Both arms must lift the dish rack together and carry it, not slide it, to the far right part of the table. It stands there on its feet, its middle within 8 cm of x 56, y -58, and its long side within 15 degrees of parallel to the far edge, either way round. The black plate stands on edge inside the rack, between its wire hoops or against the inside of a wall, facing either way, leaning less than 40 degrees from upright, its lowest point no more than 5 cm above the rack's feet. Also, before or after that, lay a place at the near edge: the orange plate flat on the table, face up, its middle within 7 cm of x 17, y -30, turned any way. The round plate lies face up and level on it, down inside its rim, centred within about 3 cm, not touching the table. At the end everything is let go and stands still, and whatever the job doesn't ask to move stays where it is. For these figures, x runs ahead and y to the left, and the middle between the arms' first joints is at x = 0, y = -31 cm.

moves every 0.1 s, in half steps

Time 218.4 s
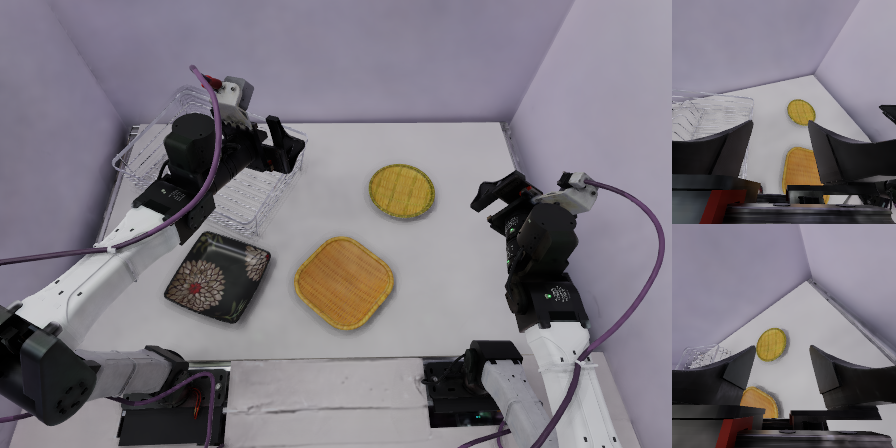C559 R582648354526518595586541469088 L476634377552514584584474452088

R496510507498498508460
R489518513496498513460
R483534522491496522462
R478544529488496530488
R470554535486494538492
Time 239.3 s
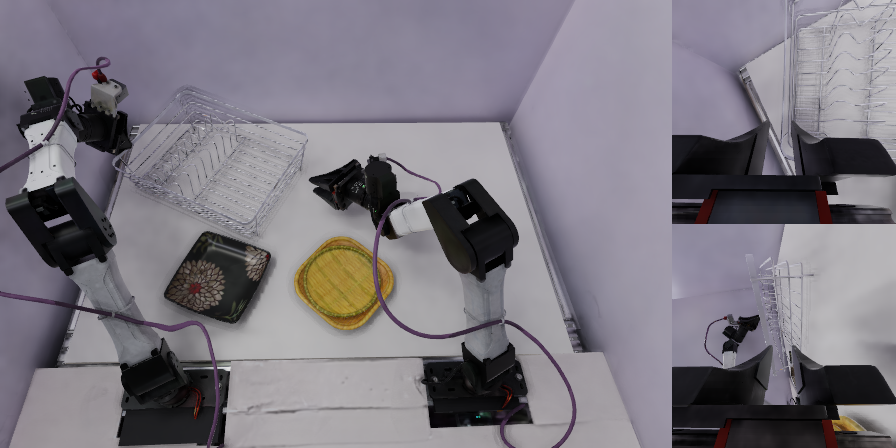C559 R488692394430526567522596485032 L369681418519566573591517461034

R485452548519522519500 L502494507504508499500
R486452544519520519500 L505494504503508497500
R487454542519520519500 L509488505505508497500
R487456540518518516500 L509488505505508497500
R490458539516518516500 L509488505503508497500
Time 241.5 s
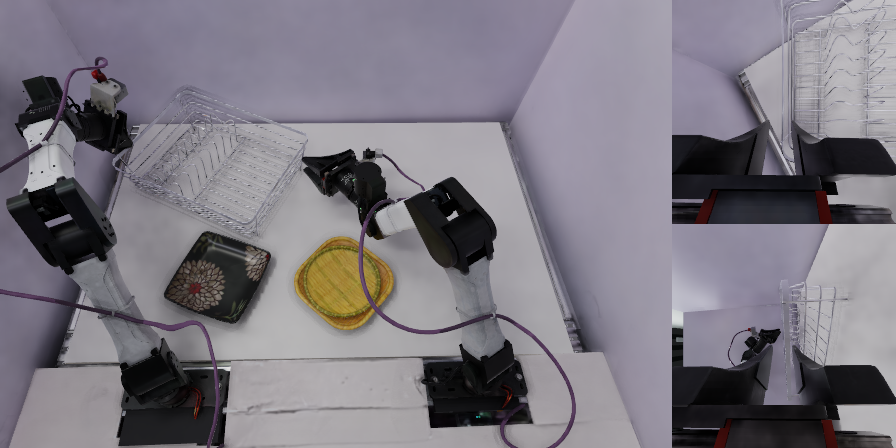C559 R483684404438506578505600496032 L370681418522565573589516458034

R474516530 L506526521
R475524532494500498500 L505534523
R475526532493500496500 L505534525
R476528530491500495500 L504538522
R476526530491500495500 L503544518
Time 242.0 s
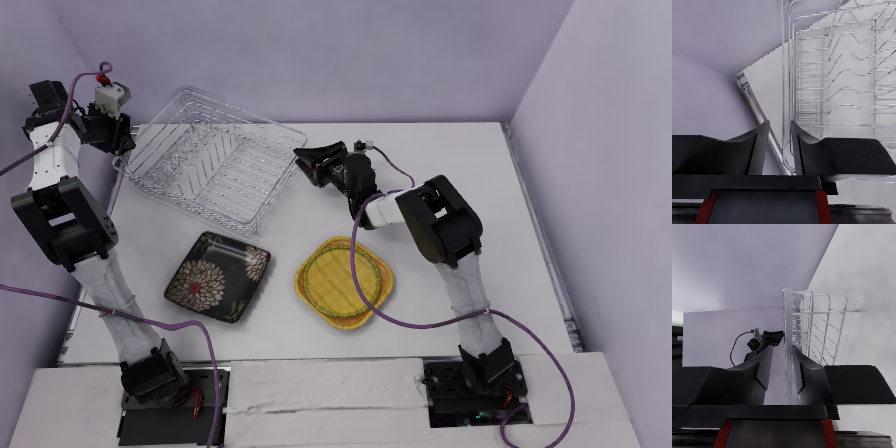C559 R477684411438505578505600498032 L369685421522564573589517458034

R480522525491500495500 L502548513
R484522518493500496500 L503550509
R493522510493500496500 L504540508
R499522504493500496500 L505530506
R501520503493500496500 L505522506
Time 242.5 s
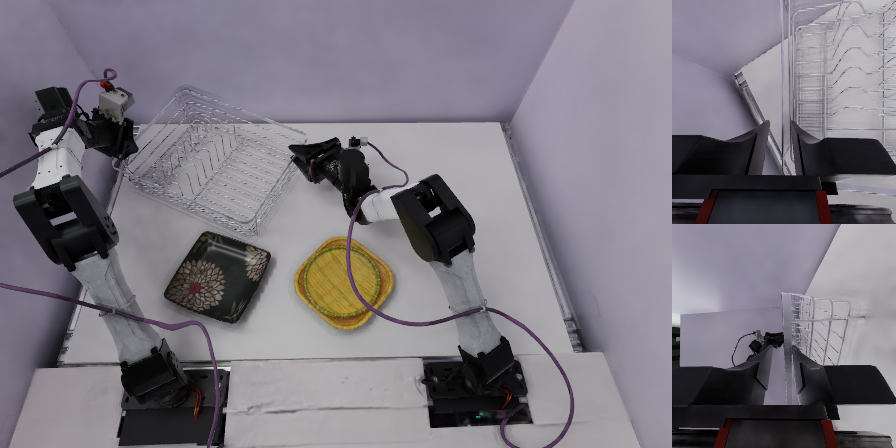C559 R475685413438505578505600497032 L369689422522564573589517458034

R502518501493500496500 L505520506
R502518501493500496500 L505520504
R502516501493500496500 L505522504
R502514501494500498500 L506520502
R502510501 L506516502
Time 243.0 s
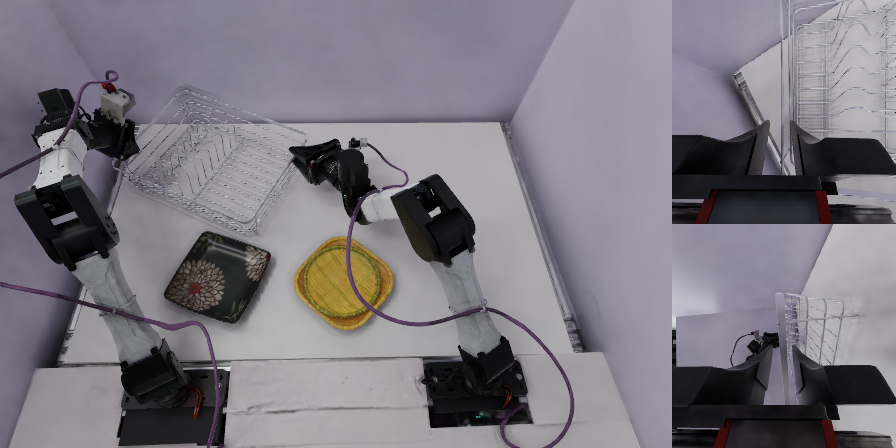C559 R475687413438508578506600495032 L369691422522564573589517458034

R502504501498500499467 L504510501498498499466
R500502500500500500467 L500502500500498500466
R500500500500500500479 L498498499500500500479
R500498500499500502490 L496498499
R500498500499500502490 L496498499
R500498500499500502490 L496498499
R500490500 L496490499
R500480500 L496484499
R500470500 L496472499
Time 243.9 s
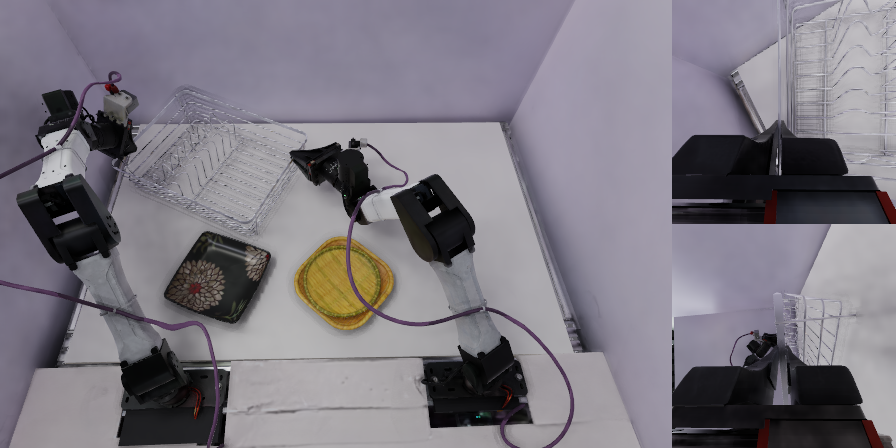C559 R475687413438509578507600495011 L370692422522565573590516458003

R500458500 L496462499
R501448498 L496450499
R501438498 L499440497
R501440496 L498442499
R501440498 L497446501507500504498
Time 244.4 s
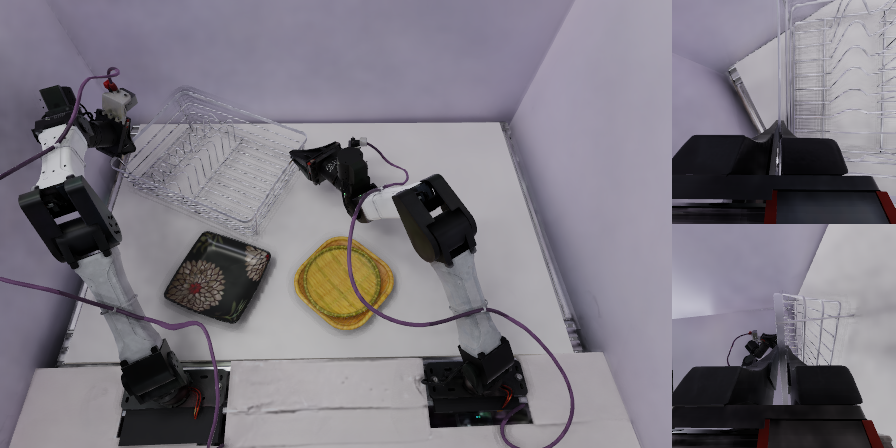C559 R475687413438511578509599493011 L370691421522568570590513459003

R499440497 L498448506510502503498
R499440497505500504490 L498450508511502504498
R499440497505500504490 L498450508511502504498
R501440498505500506490 L498450508511502504498
R501442498506500506490 L498450508511502504498
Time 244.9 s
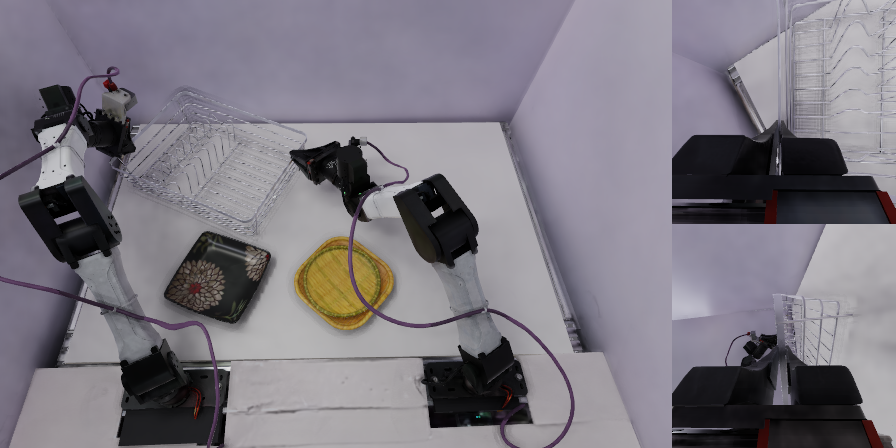C559 R475687413438514578511599490011 L370691421522568570590513459003

R501444498508500509490 L498452508511502504498
R498446499510500509490 L497454510511502504498
R499450502510500509490 L496456511511502506498
R497454501512500510490 L496458511511502506498
R497458501512500510490 L496464511511502506498
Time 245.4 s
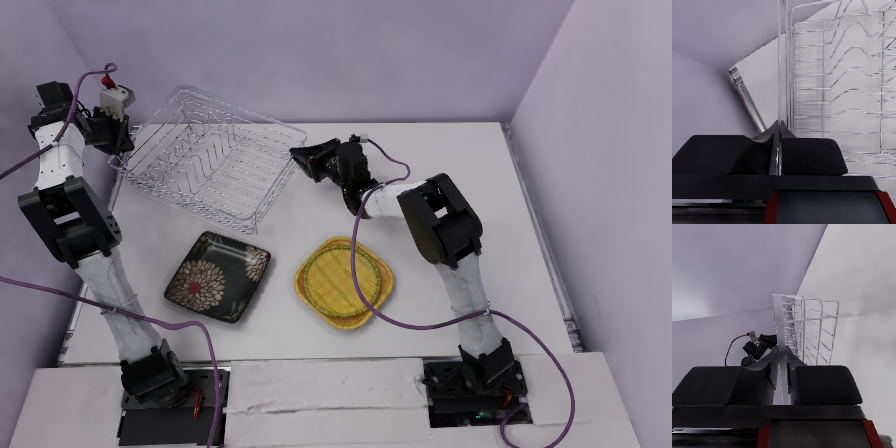C559 R475684413439515577511599490011 L370688421522568570590513459003

R497464501510500509490 L496472511511502504498
R499468502510500509490 L497476510510502503498
R499468502510500509490 L497478510510502503498
R499472502508500509490 L497482510508502502498
R498478499506500506490 L498490508506502502498
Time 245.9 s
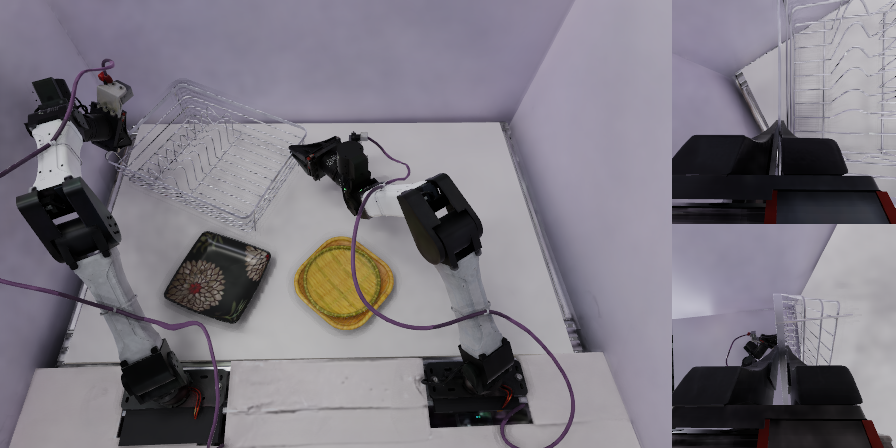C559 R475682413438511578509599493011 L370685422522566572590515459003

R498484499 L499502504
R500490500 L499506502
R500494500 L500508500
L499510497
L499510497
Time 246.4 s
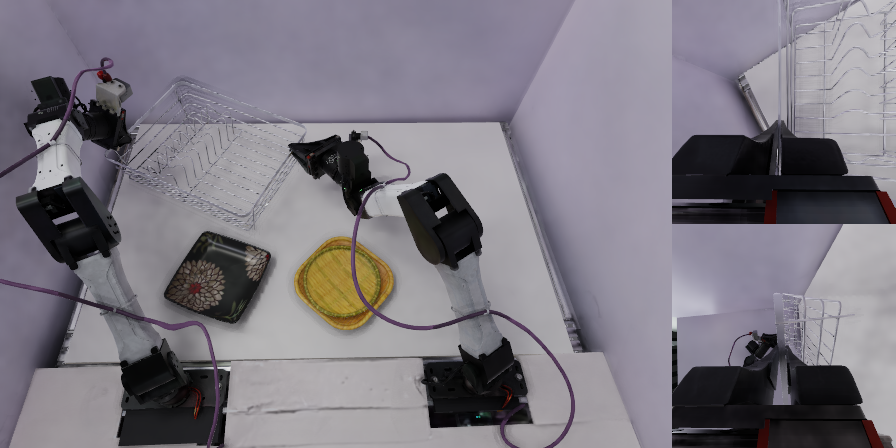C559 R475681413438509578508600494011 L370684422522564573590516459003

L499510497
L501510498
L501510498
L501510498
R506492500 L504500495
R510484501 L508492494
R527482500500498500490 L526490491497498501498
R542488501 L543488489
R566494502499496497490 L566486483497494501498
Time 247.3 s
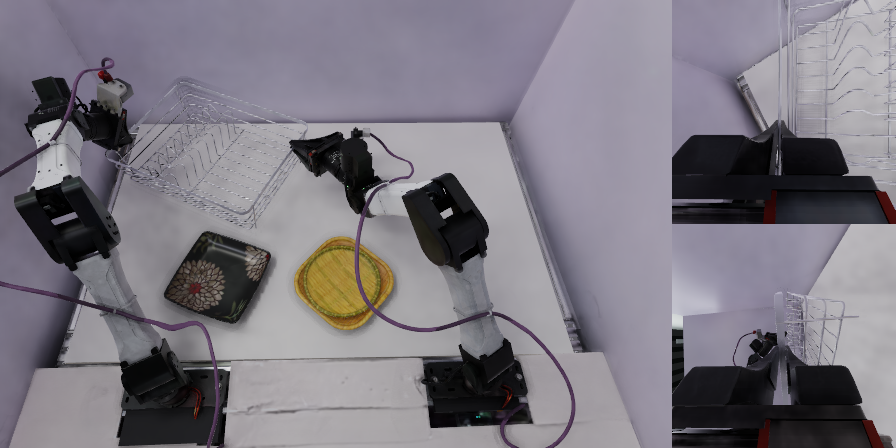C559 R477676412437508577506600495010 L372683421522565573590516459003

R584498508499496496490 L580482485497494501498
R593498511499496496490 L592482487498492499498
R594496509499494496490 L592480489498492499498
R592500506500494494490 L591488485498490499498
R591506504500494494490 L591494483496488499498
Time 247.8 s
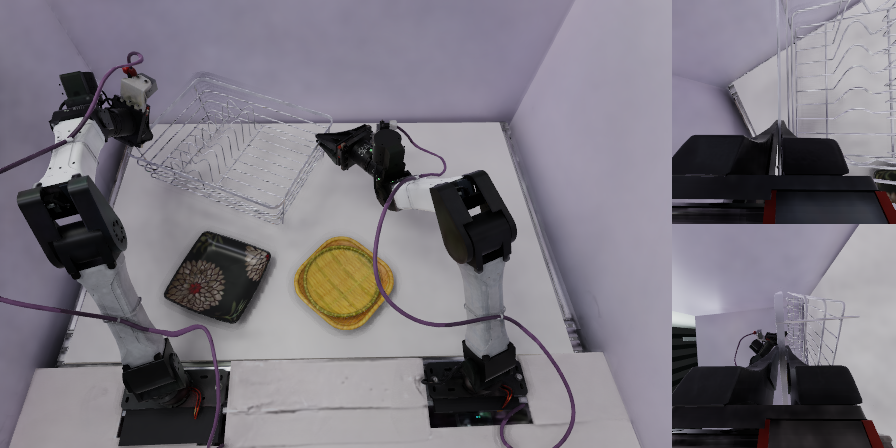C559 R493671413435507575504600494011 L388677419521564574590518460003

R592512502500494494490 L590504480495488496498
R592518502500494494490 L590508482494488498498
R590522501499494491490 L590512482494488498498
R590528501499494491490 L590516480494486498498
R589530499499494491490 L589518478494486498498
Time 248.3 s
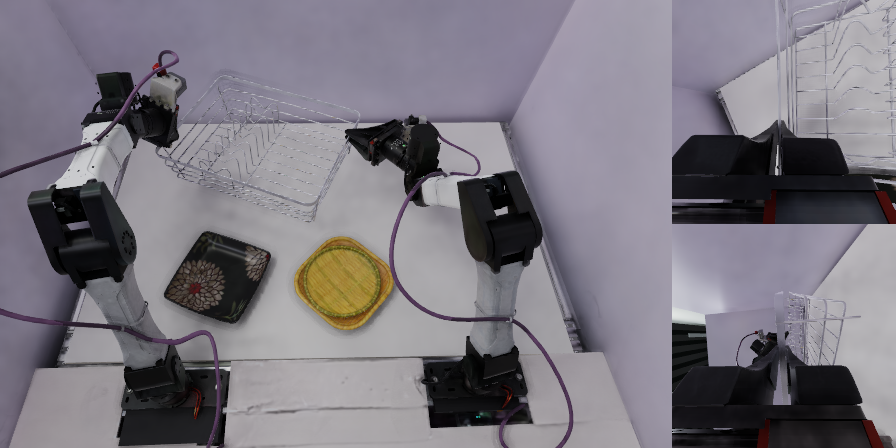C559 R511668414433506574503600496011 L406675417519563575591518462003

R589534499497494491490 L589518478494486498498
R589536497497494491490 L586518479494488500498
R587538496497494491490 L586520479494488500498
R588542494495494490490 L587524477492488499498
R588546494495494490490 L586528475492486499498
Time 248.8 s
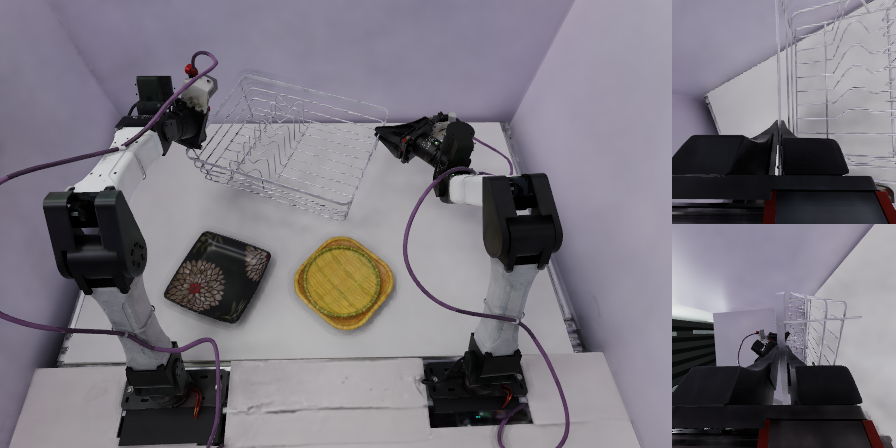C559 R528666414431504573503600497010 L423674415518562576592518464003

R586552494493494489490 L586530475492486499498
R586554494493494489490 L584532474491486501498
R585558491493494489490 L584534474491486501498
R585562491491494489490 L582534473491486501498
R582566492491492489490 L580540473491486501498
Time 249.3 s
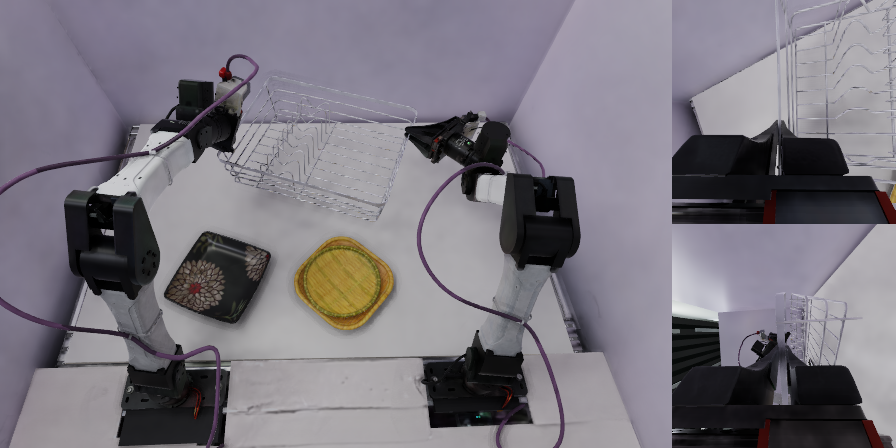C559 R546666414431503572503600499010 L441674414518562577592517465003

R582572492491492489490 L578544472491486503498
R581580496490492491490 L577548474491486503498
R580586498488492490490 L577554476491486503498
R579588502488492490490 L574558477491486503498
R577596503486492491490 L574564479488486505498
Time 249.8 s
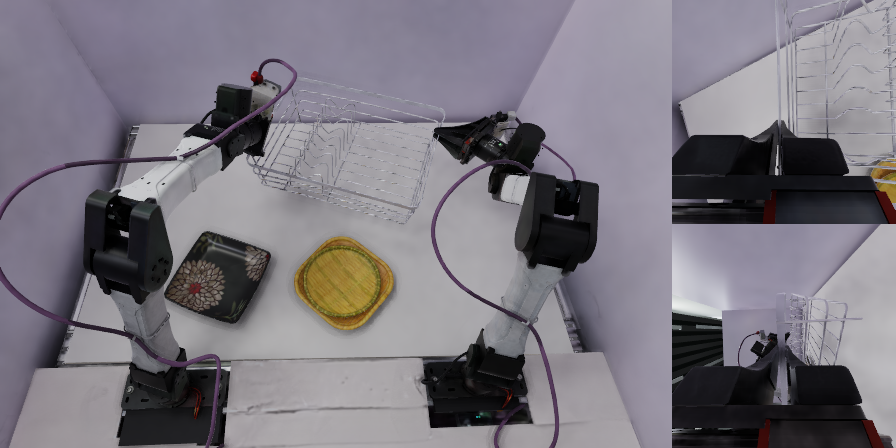C559 R563664412430501572504600502010 L458674411517560578593517466003

R561616505484492491490 L556582482486486504498
R547634504482494492490 L542598486486486506498
R523642505482494492490 L520604490486488506498
R509642505483494493490 L505604491487488507498
R503632505485494493490 L499594491490488505498
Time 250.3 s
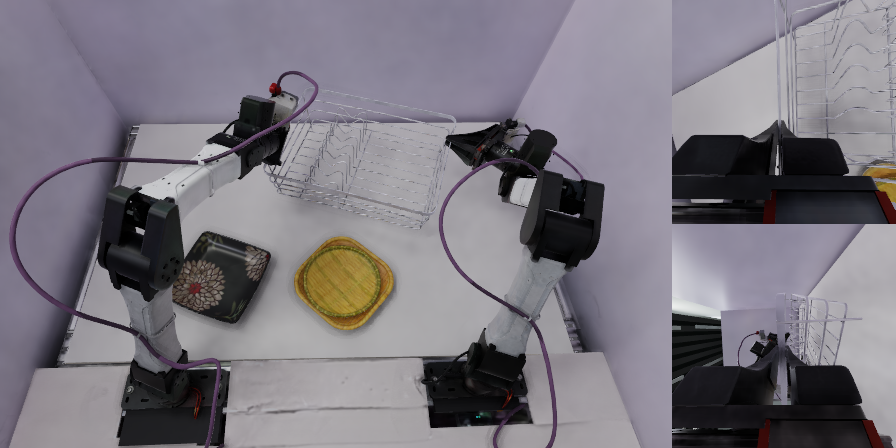C559 R570672413429503571504600500010 L465681410517562577593516467003

R501624503487496494490 L498586493490490505498
R501616503487496494490 L498578493492490506498
R500612500487496494490 L498576493492490506498
R500606500487496494490 L498570493492490506498
R501602498487496494490 L497564491490490505498
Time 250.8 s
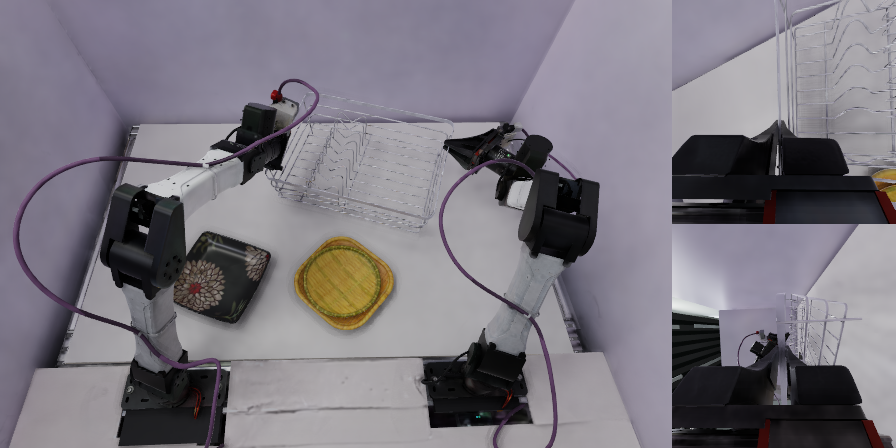C559 R570675413429503571505600501010 L465685410516561577593516467003

R501600498485496493490 L497562491490490505498
R501598498485496493490 L497560489490490505498
R501598498485496495490 L497560489490490505498
R501598498485496495490 L497560489490490505498
R499594497485496495523 L497556491490492505531
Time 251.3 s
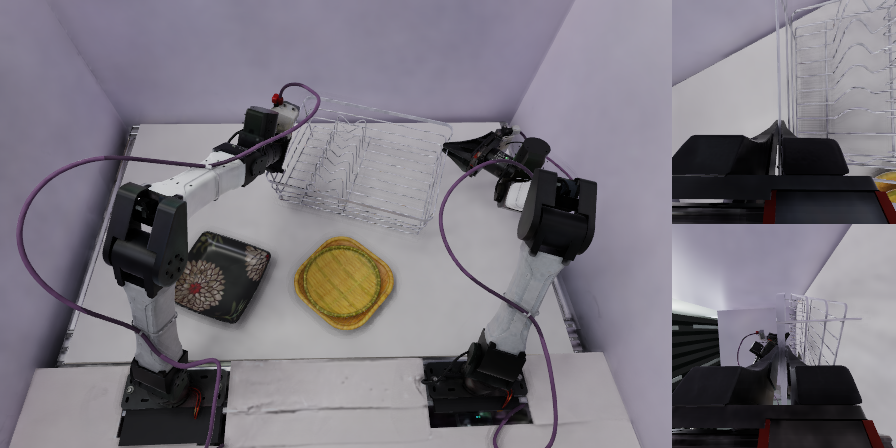C559 R570678413429503571505600500010 L465687410516562577593516468003

R499576497487496494523 L496538492492492504531
R501552498491498495521 L495516494497494503526
R499530497492498498500 L488520490491496501500
R499524497489500501500 L485526487489496503500
R499524497489500503500 L488526486489498503500
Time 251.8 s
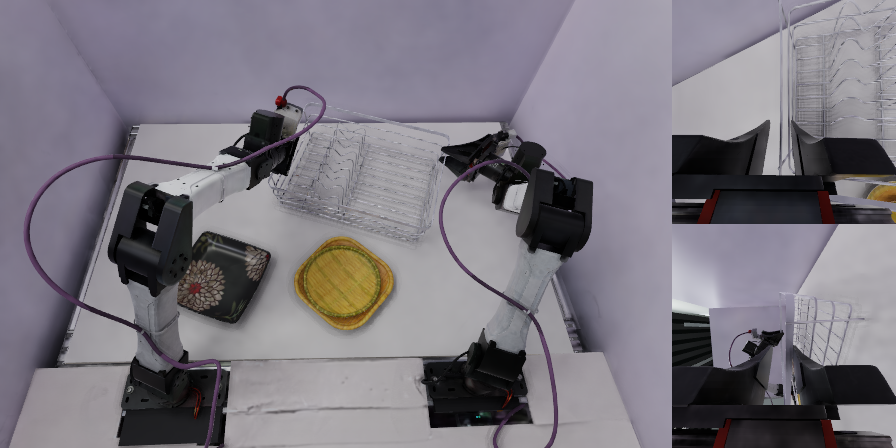C559 R570684413428506569509600500033 L466689411513561579594518471033

R499524496488500505500 L488526486489500503500
R508520488488502505500 L492512485489500503500
R516514482491502503500 L496494486491500503500
R528508471493502502500 L502474488493502502500
R537506461495502503500 L506452495
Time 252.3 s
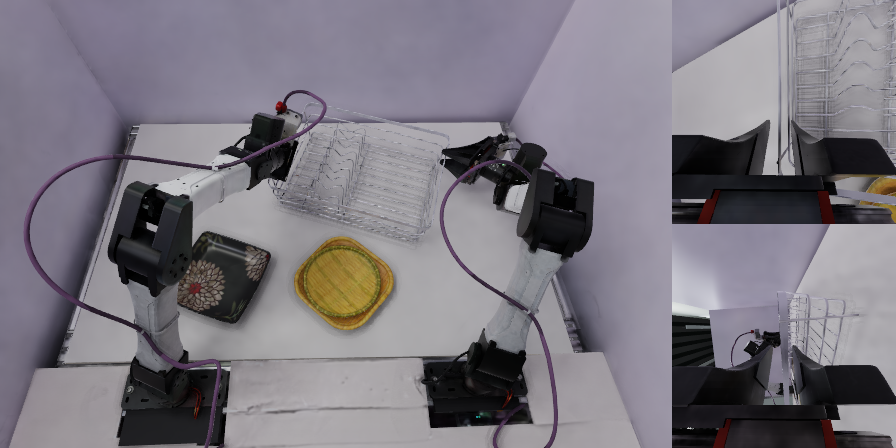C559 R571687412428508569508600497033 L465692407511567574594518470033

R532504464 L507444504
R529494463 L510436507508500496500
R521486467 L510438503509500497500
R519484466 L511436499509502497500
R520478469 L512430502510502495500
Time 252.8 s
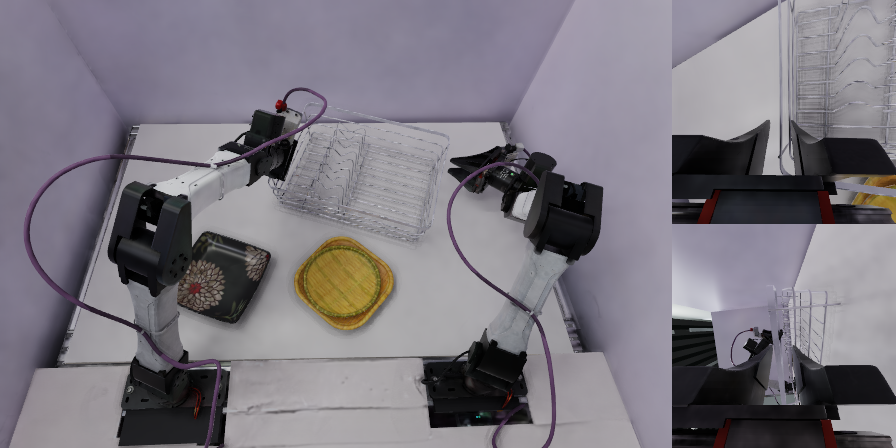C559 R577689408428509569507600494033 L464691406509569572594518470033

R520474471 L514424502512502495500
R515474471 L516420503514502494500
R515478471 L516416503514502494500
R515480471 L516416503514502494500
R512482475 L515420505514502494500
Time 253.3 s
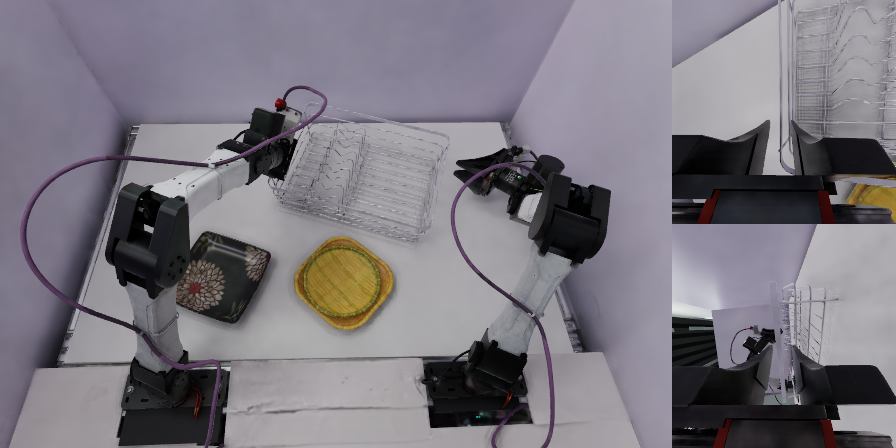C559 R579689405428509569507600495033 L464689405509570571594518470033

R509482480 L515426507514502494500
R504480482 L515430507514502494500
R501480484 L514432509514502494500
R503480484 L514432509514502494500
R503480484 L514432509514502494500
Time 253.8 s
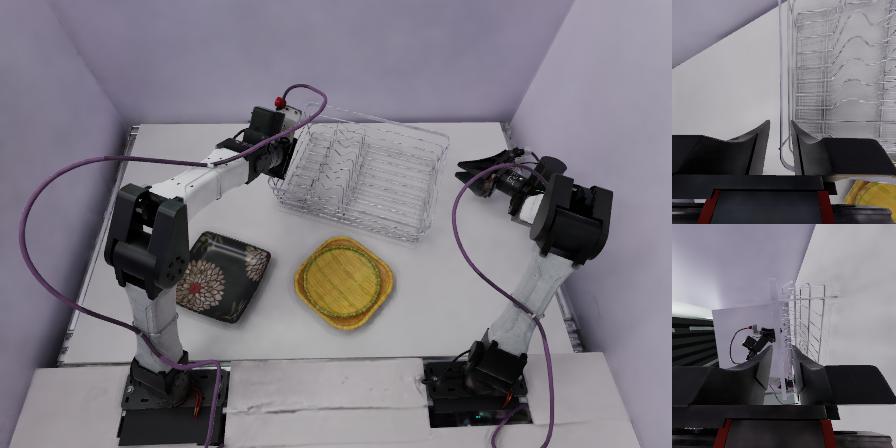C559 R580688404428509569507600495033 L465687405510569572594518470033

R504482489 L514436509514502496500
R504488495 L510454507511502497500
L503482503
R499506497 L498508499
R498506499 L498518499
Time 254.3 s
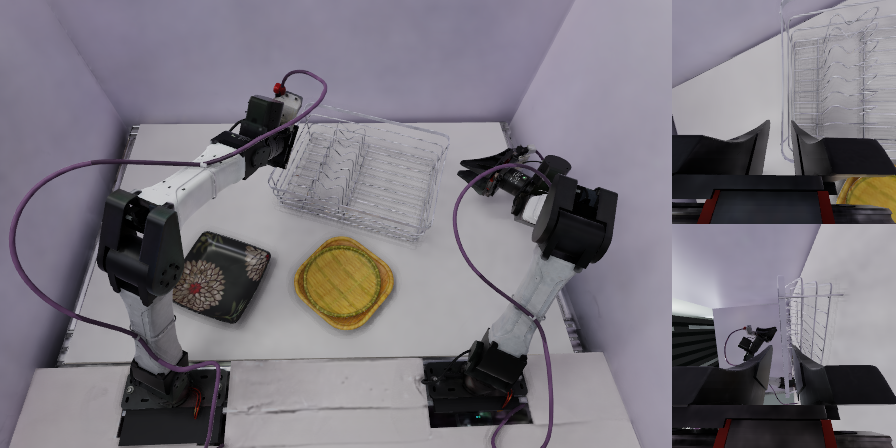C559 R580686403428508569507600496033 L467678406512563576594517471033

R500504500 L498518499
L498518499
L498518499
L498518499
L498516499
L498516499
L498516499
L498516499
L498516499
L498512499
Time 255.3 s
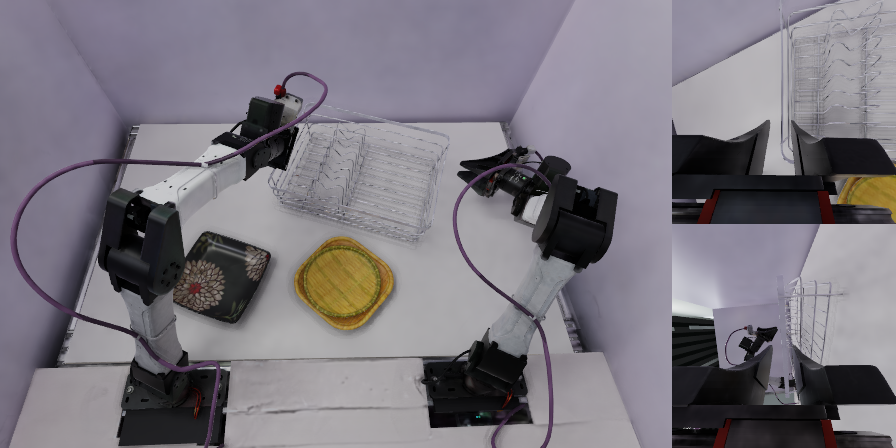C559 R580686403428508569507600496033 L467679406512564576594518471033

L498506499
L499500502
L499496502
L499496502
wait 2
R505498506502504494500 L501486504501498492500
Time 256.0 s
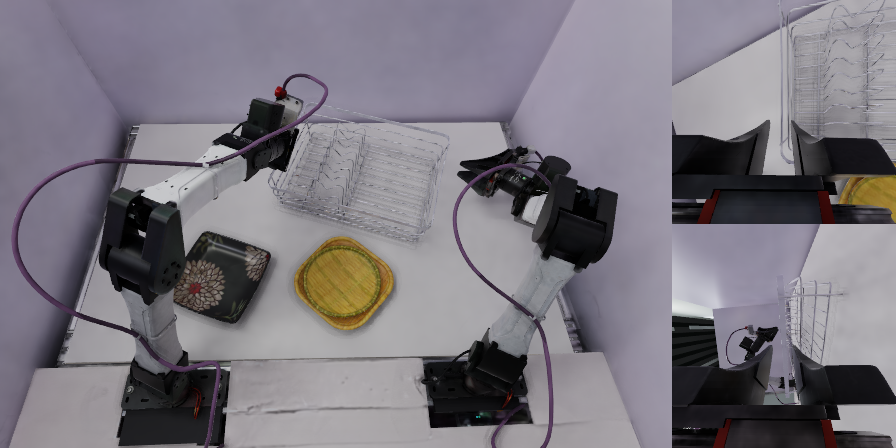C559 R580686403428508569507600496033 L466680406512565575594518470033

R510494509504508489500 L501476509502498486500
R512488516507512479500 L502468513500496479500
R516478524512518468500 L505462518499496470500
R517462533517522459500 L506472521495498469500
R515452538520524450500 L509486519492500472500
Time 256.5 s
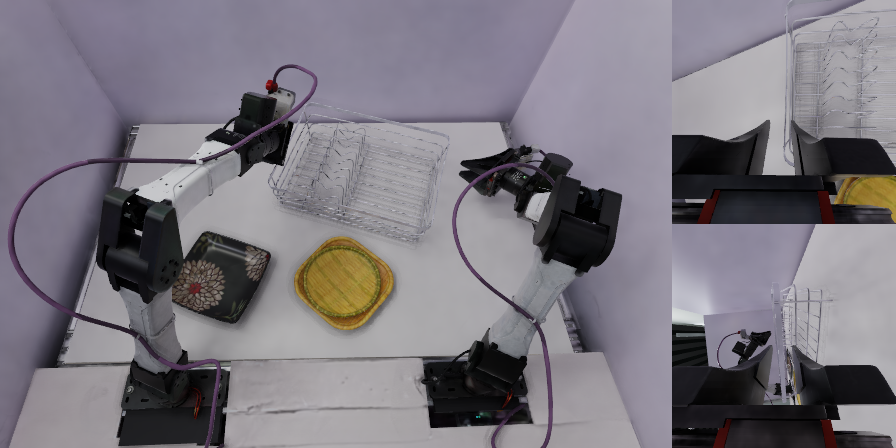C559 R582686404435515574517598495033 L465678408515563576596510473033

R511454539516524444500 L512504510488504479500
R505462537512524443500 L514516502486504485500
R496468532506524441500 L513506498489504488500
R493472529502522440500 L513492498495504488500
R494472525498522439500 L511480499499502489500
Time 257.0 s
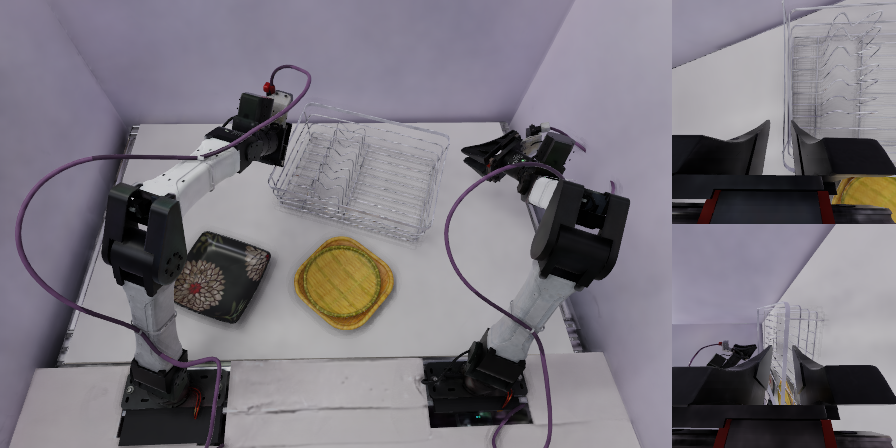C559 R583680409451530582545589494033 L465682409519567572596505471033

R497470522496522438500 L510478501499500489500
R495470517495522437500 L510478501501500492500
R494472511492522439500 L510478501501500492500
R492474506492520439500 L508478502501500492500
R493472502490520438500 L506482502
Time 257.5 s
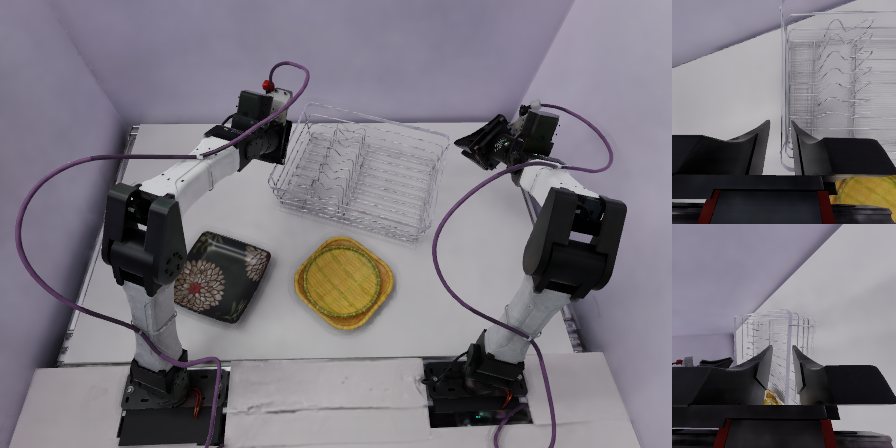C559 R579676412472547584569570484033 L466681409521566572596502471033

R494474498491520436500 L502488501
R495472496491518436500 L499496497
R496474492493516437500
R499474489493516437500
R502478486493514437500
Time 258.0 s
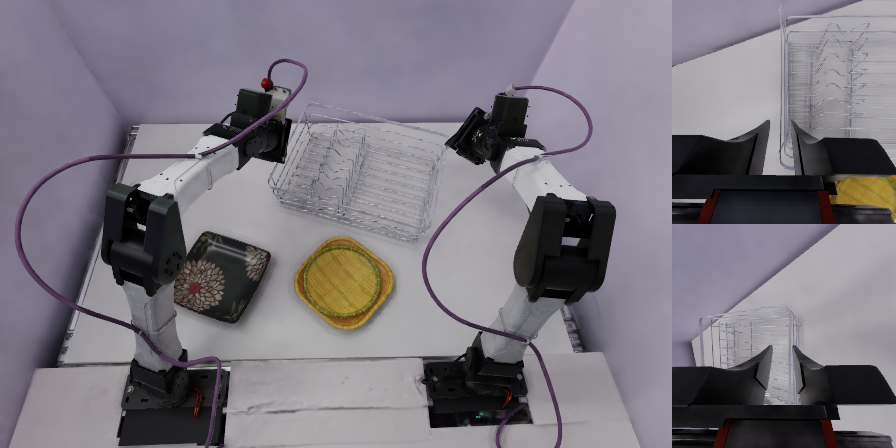C559 R574675411492559581585546475033 L467680409522566572596500471033

R502478486491512436500
R505480485492510439500
R507482485493508443500
R514484490497508457500
R515488492496506465500
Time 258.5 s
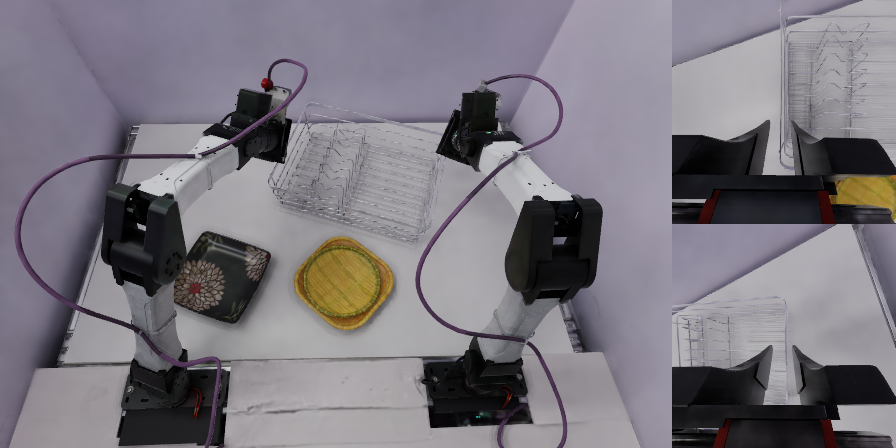C559 R571676408513565575594515471033 L467680409522566572596500471033

R513490498498504472500
R509492499498502472500
R506494502499502477500
R502498501498500479500
R499504502498498480500
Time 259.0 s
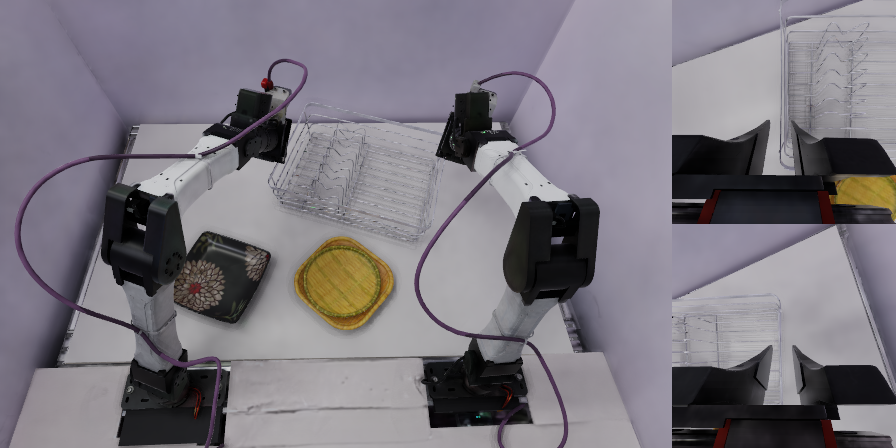C559 R572677407520565574595505470033 L467680409522566572596500471033

R501502503499500483500
R501502504498500487500
R501502504499500489500
R503502505499500489500
R502500507501500490500
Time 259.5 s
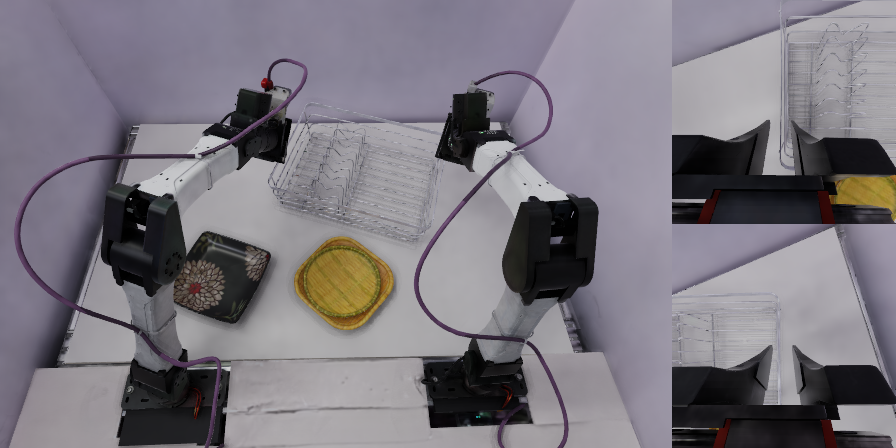C559 R572677406521565573596502471033 L467680409522566572596500471033

R502500507501502492500
R500500506501502492500
R500496506
R501494504
R501494503
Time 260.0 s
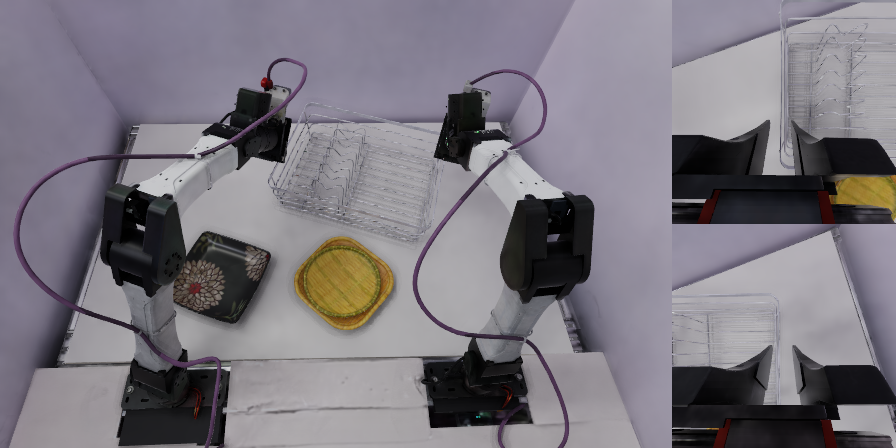C559 R573677407524564573595498470033 L467679409522566572596500471033

hold
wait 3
R496510505 L501510504
R495518509 L501518509
R492530512 L502526513
R487538515501498503500 L503536516
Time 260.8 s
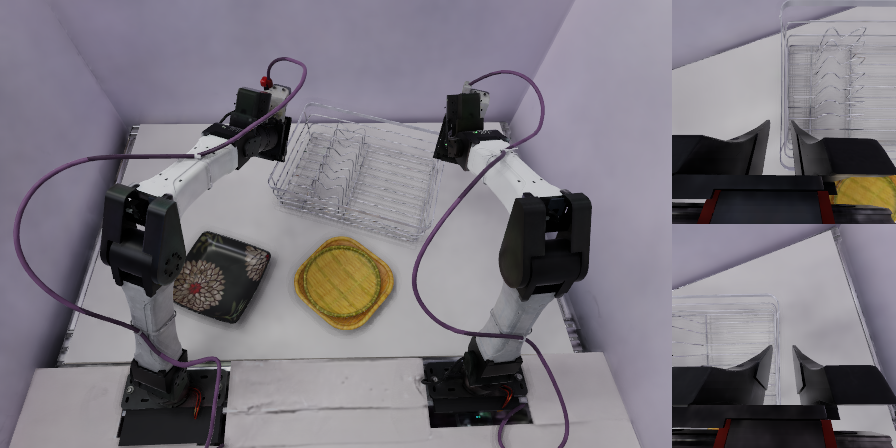C559 R572679408524564572595497470033 L467679410522565573596500471033

R489544513 L503552516
R494550511 L506568514
R496556505 L505580512495502503500
R498560499 L503586509492502504500
R499554497 L502578507492502504500
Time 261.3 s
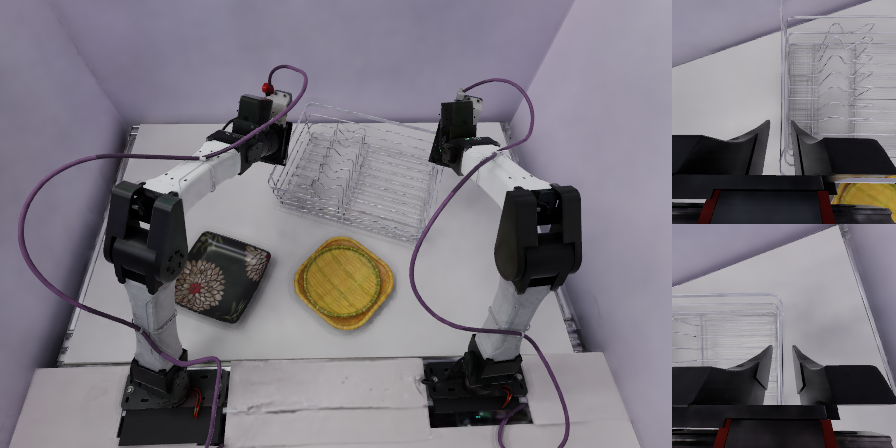C559 R571686410524564573596498470033 L467684411522564573596500471033

R499544497 L504564508
R499532497 L504550508
R499524496 L503544505
R498522493 L503542505
R499524491 L501544503
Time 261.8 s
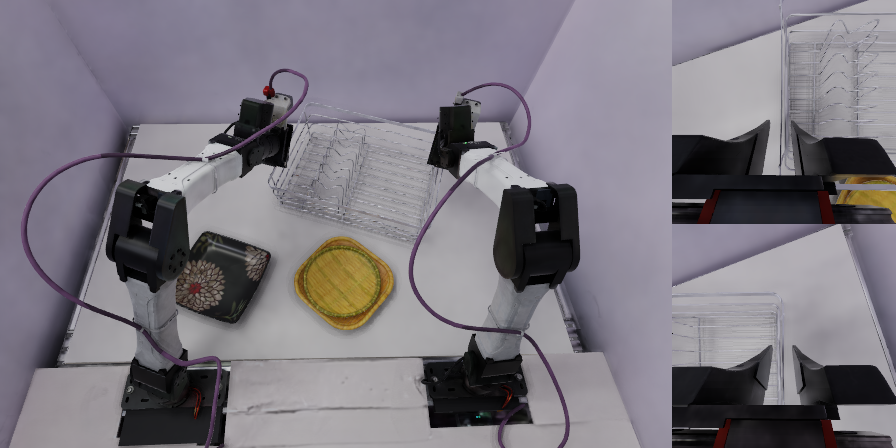C559 R571687411524563574596498470033 L467686412522564574596500471033

R499524489 L502546501495500503500
R499524489 L502546501493500502500
R499520491 L500542500493500502500
R499510497 L502526501
R498504499501500503467 L502506501500500500467
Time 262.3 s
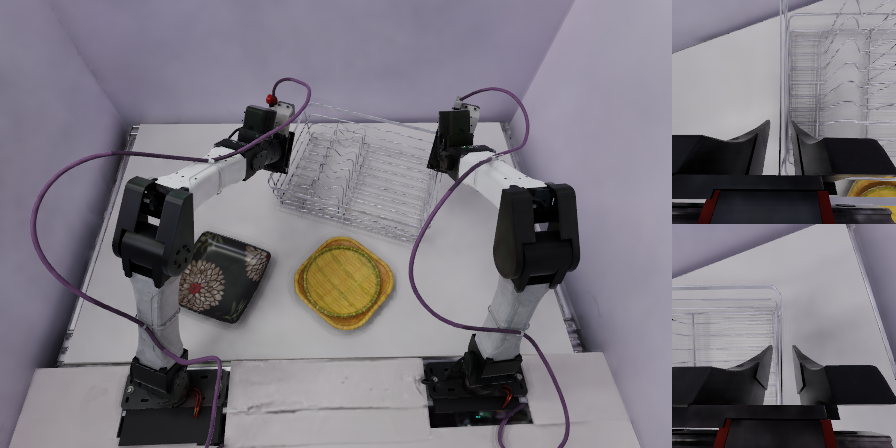C559 R572690410524564573596498470027 L467693412521567571596500471027

R497504501499500502467 L502492501502500501467
R498504499499500502480 L502490501502500501480
L500492500
L500492500
R496502499 L500492500
R498492499 L500486500
R500480500 L498478499
R501470498 L498468499
R500460500 L499456497
R498448499 L501446498
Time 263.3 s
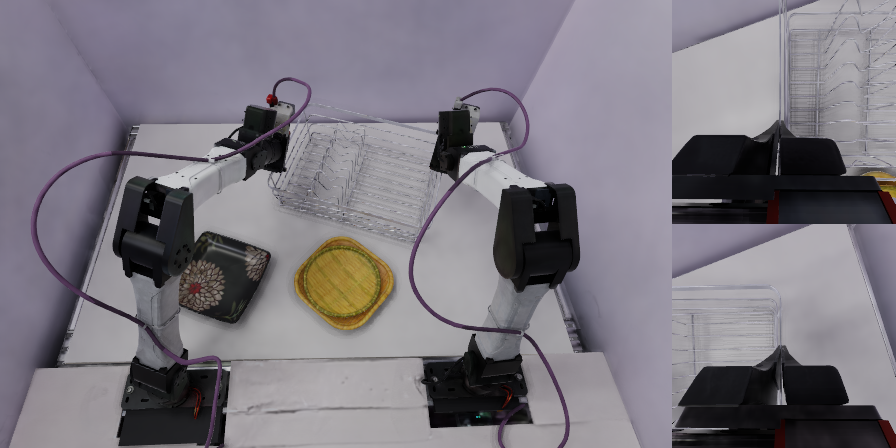C559 R571690409524565572595498470002 L467693411521568571596501471002

R500438500 L502436501
R499440504 L501436504505500497499
R502440507507498498499 L502440507508500496499
R501442511509498497499 L505442512512500495499
R503442511509498497499 L507442513512500495499
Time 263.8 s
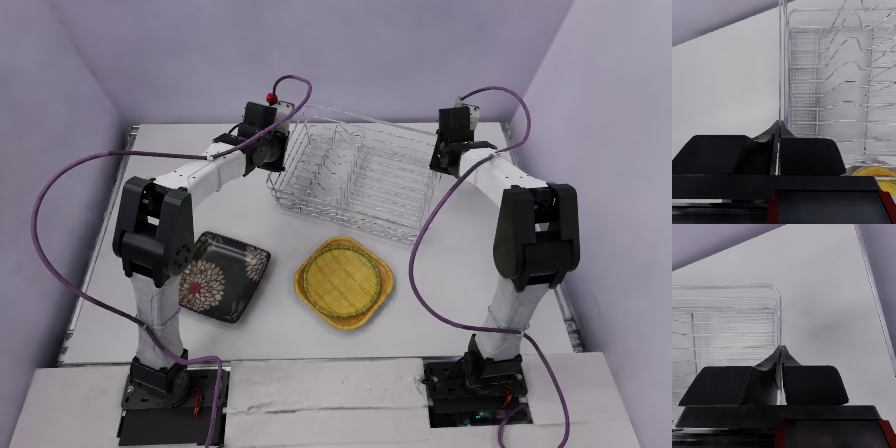C559 R571690408523568570595498470002 L466692410520570568596501471002

R502440513511498497499 L505442512512500495499
R502440513511498497499 L504442514512500495499
R502444513511498497499 L504444514512500495499
R502446513514498496499 L506446514514500496499
R504452514514498496499 L506450514514500494499
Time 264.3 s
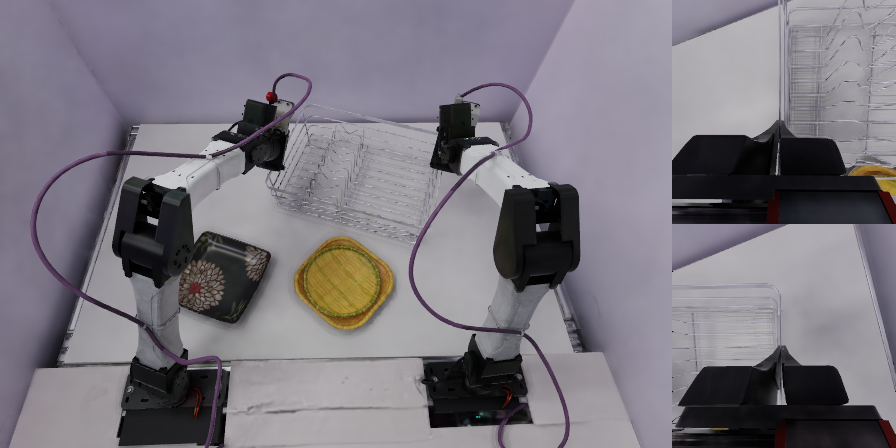C559 R571688408523569569596498471002 L466691410520571567596501471002

R502458513513500498499 L506454514514500494499
R505466512511500497499 L506462514512500495499
R503480511507500498499 L506474514509500497499
R504494508 L505488512507500498499
R503504505 L503496509
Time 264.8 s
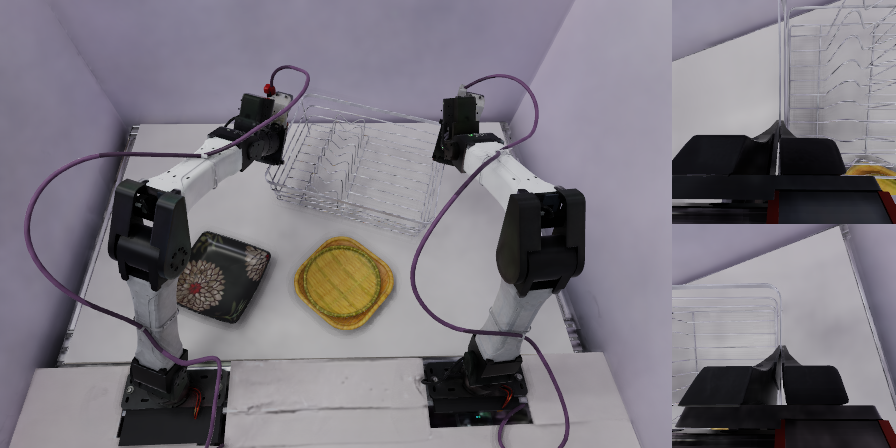C559 R571682409522565573596499471002 L466685411521568571596501471002

R501508503 L502500507
R501508503 L502500507
R500510500 L503502505
R501512498 L501502503
R501512498 L501504503
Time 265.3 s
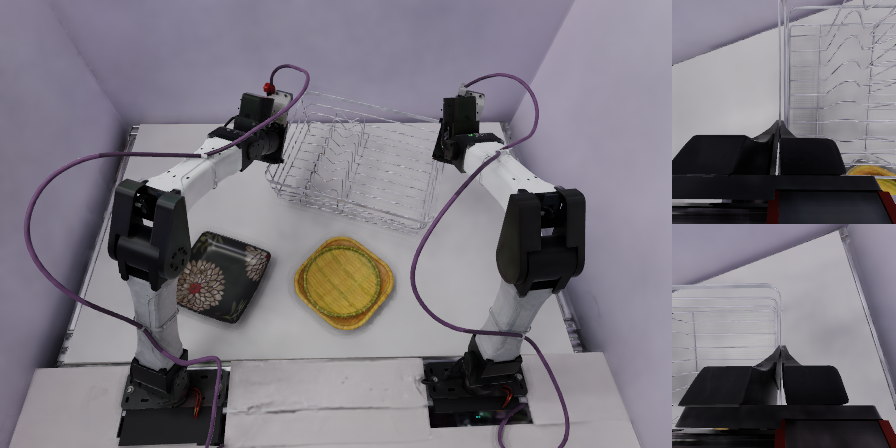C559 R571681410522563574596499471002 L466685411521567572596501471002

R501512496 L501504503
R501512496 L502504501
R501512496 L502504501
R501512496 L502504501
R501512496 L502504501
R501512496 L502504501
R504504499 L504496499
R508494502498498499499 L509486499
R522490517496494499499 L522484496501494498499
R535488530496490499499 L536482492501488498499
R550482541496484499499 L550472487498484499499
R557482539494482500499 L560468481496482501499
